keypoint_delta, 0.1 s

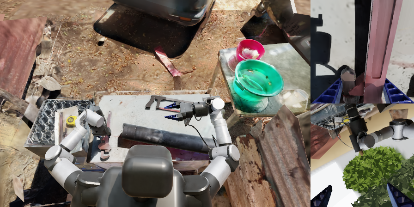R 65 889 389, -98 18 -8, -1 -43 -90, 79. L -358 1184 324, 3 99 -10, 100 -2 7, 55. Camera 1208, 0 89 45, 100 0 0

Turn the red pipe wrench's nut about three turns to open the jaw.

R500500500500498496500502504 L495503498480501498511498500
